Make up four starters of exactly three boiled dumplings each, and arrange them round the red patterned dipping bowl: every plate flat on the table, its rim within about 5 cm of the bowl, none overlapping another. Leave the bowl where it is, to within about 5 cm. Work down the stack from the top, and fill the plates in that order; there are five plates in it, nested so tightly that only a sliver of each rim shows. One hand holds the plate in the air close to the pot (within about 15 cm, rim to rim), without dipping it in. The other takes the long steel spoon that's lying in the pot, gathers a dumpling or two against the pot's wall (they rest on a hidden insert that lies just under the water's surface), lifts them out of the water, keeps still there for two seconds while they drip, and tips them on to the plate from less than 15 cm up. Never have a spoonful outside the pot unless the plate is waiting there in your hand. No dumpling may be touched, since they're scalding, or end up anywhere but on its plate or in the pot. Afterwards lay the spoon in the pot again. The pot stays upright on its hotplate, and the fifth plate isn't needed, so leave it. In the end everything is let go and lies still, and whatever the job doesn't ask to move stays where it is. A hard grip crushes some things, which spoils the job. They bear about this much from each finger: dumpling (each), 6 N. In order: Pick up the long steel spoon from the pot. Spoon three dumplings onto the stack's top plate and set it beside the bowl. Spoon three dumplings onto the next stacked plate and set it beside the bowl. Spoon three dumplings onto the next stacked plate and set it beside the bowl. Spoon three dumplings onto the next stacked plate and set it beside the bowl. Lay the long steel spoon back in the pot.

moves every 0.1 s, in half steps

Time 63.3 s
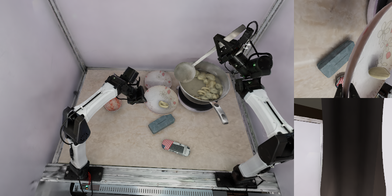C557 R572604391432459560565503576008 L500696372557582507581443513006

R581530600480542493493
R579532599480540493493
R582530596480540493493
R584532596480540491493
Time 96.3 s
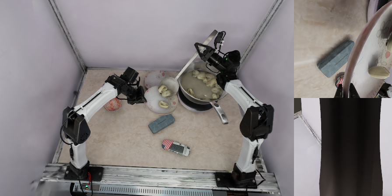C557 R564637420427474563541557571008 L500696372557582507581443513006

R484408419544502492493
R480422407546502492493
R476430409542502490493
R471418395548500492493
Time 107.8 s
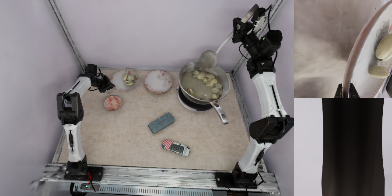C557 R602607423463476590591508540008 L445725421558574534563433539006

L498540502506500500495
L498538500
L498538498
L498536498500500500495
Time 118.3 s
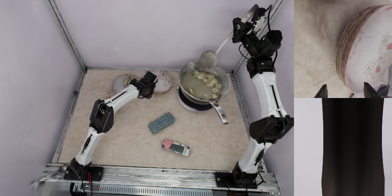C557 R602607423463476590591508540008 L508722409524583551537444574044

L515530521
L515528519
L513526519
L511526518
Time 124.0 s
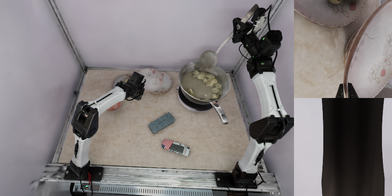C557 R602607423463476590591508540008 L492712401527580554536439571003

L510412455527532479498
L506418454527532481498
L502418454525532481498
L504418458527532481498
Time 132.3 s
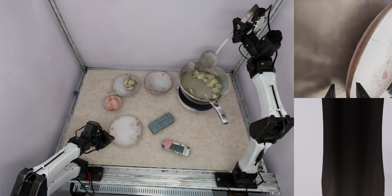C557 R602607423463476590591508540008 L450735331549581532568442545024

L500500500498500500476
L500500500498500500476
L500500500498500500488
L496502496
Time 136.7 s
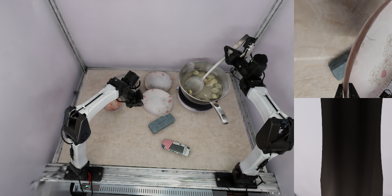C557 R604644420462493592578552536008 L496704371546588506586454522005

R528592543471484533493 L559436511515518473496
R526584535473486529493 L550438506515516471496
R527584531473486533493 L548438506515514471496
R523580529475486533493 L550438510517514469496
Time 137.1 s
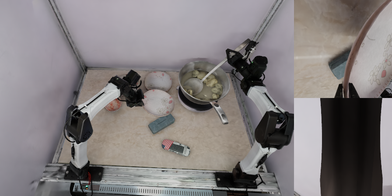C557 R612654425462497592568566531008 L496704371545589504587455522005

R513566521481486529493 L553436514517514469496
R517576523478486535493 L551438514519512469496
R521578523478488539493 L545442518519510473496
R511562516481488533493 L535456516515506477496
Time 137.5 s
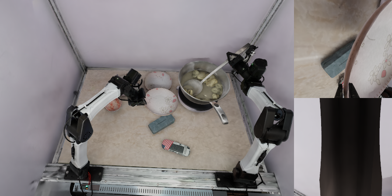C557 R617663429461499592558577526008 L501700371552585504584448517005

R511572516480490539493 L521464513511504485496
R509578514478490543493 L513470513512500489496
R515584515476490549493 L507476512510500494496
R515590517474490551493 L500484508506498496496
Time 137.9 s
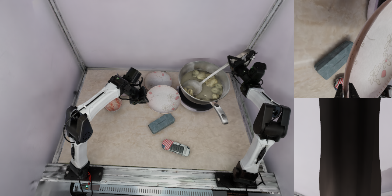C557 R622672431461499592545587520008 L503697372557582507581443513005

R511582514476490547493 L498492502
R511548512482490537493 L496498500
R511518512489490527493 L496504500
R515498511493492520493 L496506500
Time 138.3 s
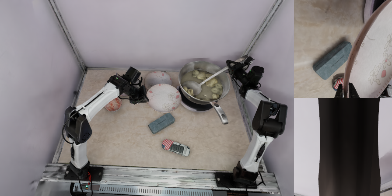C557 R625681433459502591532594512008 L503695372558581508580442512005

R513486511499494514493 L496506500
R508478510500494508493 L496506500
R502480506500494504493 L496506500
R500480506498494502493 L496506500
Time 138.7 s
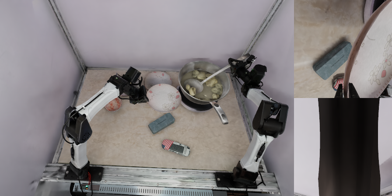C557 R627678434459499591530594514008 L503695372558581508580442512005

R500484506498496502493 L498506498
R502484506498496500493 L498506498
R504484506 L498506498
R502486506 L498506500
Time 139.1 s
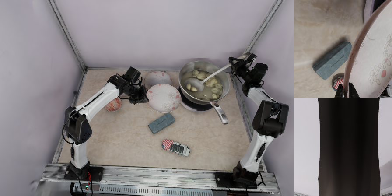C557 R627676434458500591531594515008 L503695372558581508580442513005

R502490504 L498506498
R500496504 L498506498
L498506498
R500496502 L498506498
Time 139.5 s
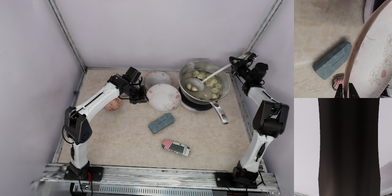C557 R627676434458500591531594515008 L503695372558581508580442513005

R500496502 L498506498
R500496502 L498506498
L498506500
R500506502 L498506498
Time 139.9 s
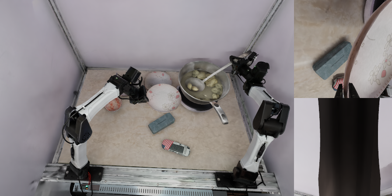C557 R627674435457499590531594515008 L503695372558581508580442513005

R500508502 L498506500
R500508502 L498506500
R500504502 L498504500
hold
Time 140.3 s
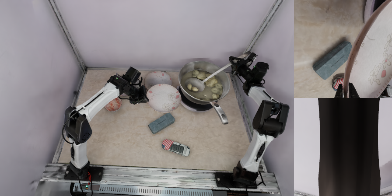C557 R627676435457500590531594514008 L503695372558581508580442513005

hold
R500496500
L498504500
hold
hold
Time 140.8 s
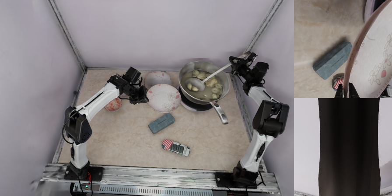C557 R627676435457500590530594514008 L503696372558581508580442513005

hold
hold
hold
hold
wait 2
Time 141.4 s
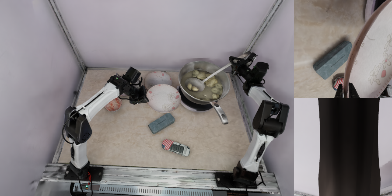C557 R627676435457500590530594514008 L503696372557582507580442513005

hold
hold
hold
hold
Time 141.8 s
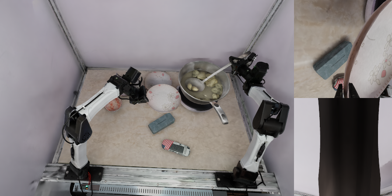C557 R627676435457500590530594514008 L503696372557582508581442513005

hold
hold
hold
hold
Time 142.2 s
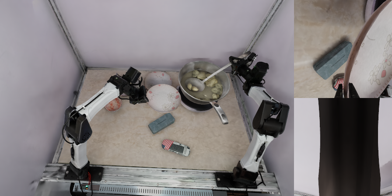C557 R627676435457500590530594514008 L503696372557582508581442513005

hold
hold
hold
hold
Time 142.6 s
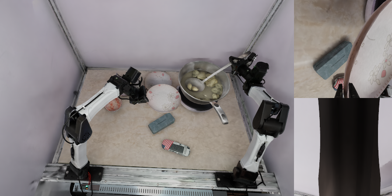C557 R627676435457500590530594514008 L503696372557582508581442513005

hold
hold
hold
hold
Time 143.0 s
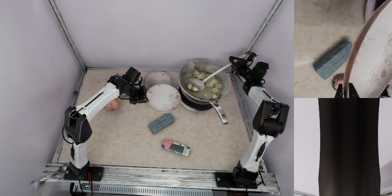C557 R627676435457500590530594514008 L503696372557582508581442513005

hold
hold
R498488500
R496478500
R486454501500498498493
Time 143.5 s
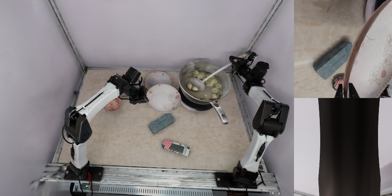C557 R627674435457499590530594515008 L503696372557582508581442513005

R476434501498496498493
R448434500496490498493
R424440497496486498493
R412456496496484498493
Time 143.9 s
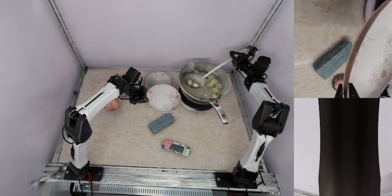C557 R623667437454499589530594516008 L503696372557582508581442513005

R400462493496482498493
R399460491500482496493
R401458490502482496493
R425464489502488496493
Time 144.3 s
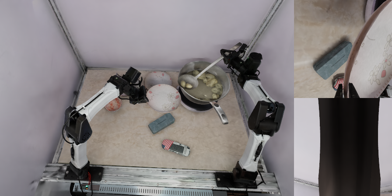C557 R609664438447500585528594518008 L503696372557582508581442513005

R423464487506488494493
R419468486506488492493
R409464484510486490493
R423464485510488490493
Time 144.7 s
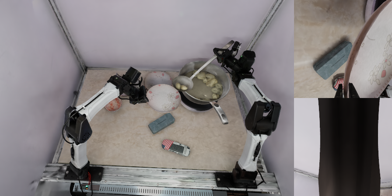C557 R597661437441499581529593522008 L503696372557582508581442513005

R421464484510486490493
R423468485510488490493
R411468484509486488493
R427476487508490490493
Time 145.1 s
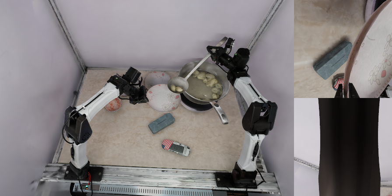C557 R586656435435496576530591530008 L503696372557582508581442513005

R419478484510488490493
R421480482511490487493
R429480483511492487493
R439458469523494485493
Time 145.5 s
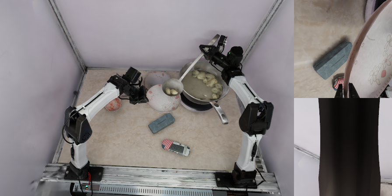C557 R574652433430494571531587537008 L503696372557582508581442513005

R450440456533496484493
R465422440545500482493
R476402423555504483493
R480386405563504483493
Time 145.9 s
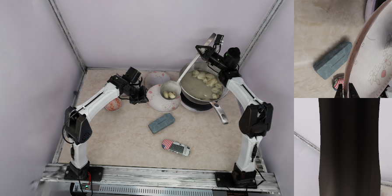C557 R569647427427489568535579550008 L503696372557582508581442513005

R477376395567504485493
R477386393567504485493
R477406397563506485493
R482432419549506488493
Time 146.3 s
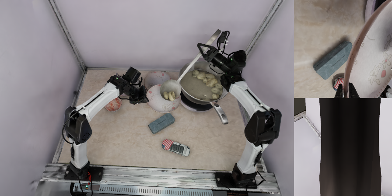C557 R565633413425475562539559570008 L503696372557582508581442513005

R482446421545506488493
R482450417546506490493
R482458421542506490493
R480454411544506490493
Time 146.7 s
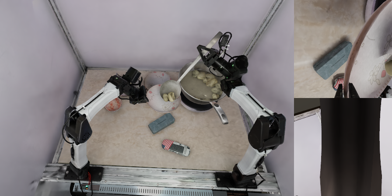C557 R562628403424469557541545579008 L503696372557582508581442513005

R480448405548506490493
R482454405546506490493
R481456401546506490493
R479462399548508490493
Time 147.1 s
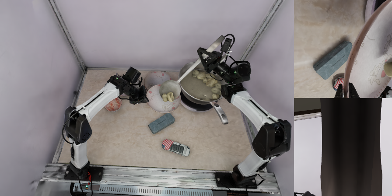C557 R559623391422462550542528586008 L503696372557582508581442513005

R480470405544508490493
R480472403546506490493
R480472403548508490493
R486480423540508490493
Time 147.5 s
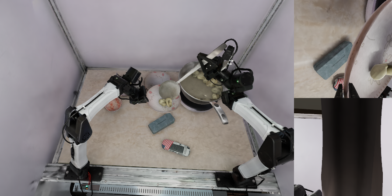C557 R556618377421456542543510590008 L503696372557582507581443513005

R492470454532508493493
R499458486524508493493
R517460527510514494493
R531458555502518494493
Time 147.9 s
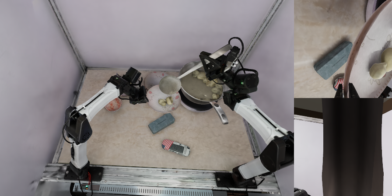C557 R556608372421451536543497590008 L503696372557582507581443513005

R535480572492520492493
R548512594482528491493
R553534602473532489493
R554536598475534489493
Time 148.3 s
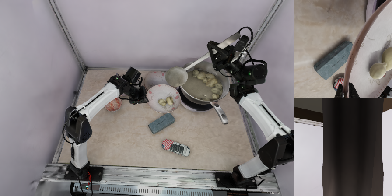C557 R563604380424453545551498586008 L503696372557582507581443513005

R562530597478538491493
R569526599480540493493
R571526599480542493493
R575528603480542493493
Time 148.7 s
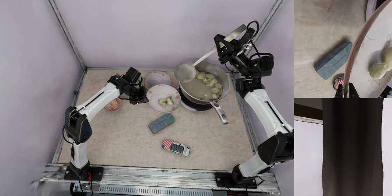C557 R572604390430458557563502578008 L503696372557582507581443513005

R575528605478544493493
R575530603478542493493
R577532603478544493493
R579532601480542491493
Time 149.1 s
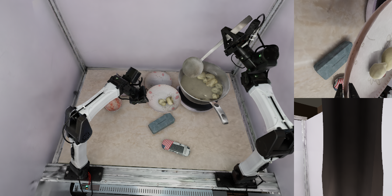C557 R582603401439463570574506567008 L503696372557582507581443513005

R581534600480542491493
R578534595480540491493
R570536585480538491493
R559536573482534493493
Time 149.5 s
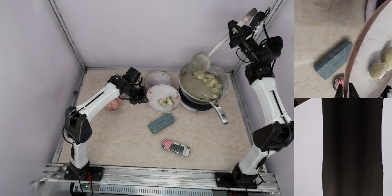C557 R592603412449469580583508555008 L503696372557582507581443513005

R551534562484528493493
R545532554486526493493
R538530544488522493493
R536528540490520492493
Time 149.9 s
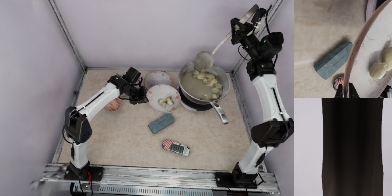C557 R596604417456472585587510548008 L503696372557582507581443513005

R532528535492518492493
R530526535494516492493
R530526533494516492493
R530524533494516492493
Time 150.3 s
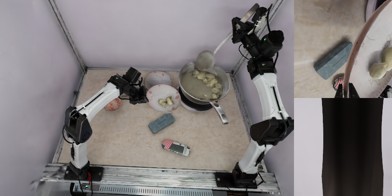C557 R598605420458474587589510545008 L503696372557582507581443513005

R527522531494516492493
R523522525494514492493
R519522521494512492493
R517524517494510494493
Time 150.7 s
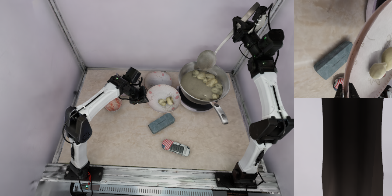C557 R600605421460475588590510543008 L503696372557582507581443513005

R515522517496510494493
R515522517496510494493
R515522517496508494493
R513520515496508494493
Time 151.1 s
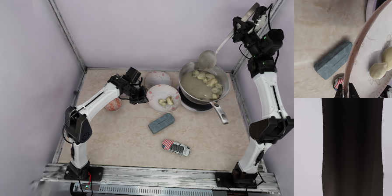C557 R600606422462476589591509541008 L503696372557582507581443513005

R511516514498506496493
R506508506
hold
R498494496
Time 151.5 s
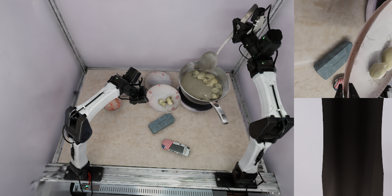C557 R602608424464479591592508539008 L503696372557582507581443513005

R498494496
R498494496
R498494496
R498494496
R498494496
R498494496
R498494496
R498496496
R498496496
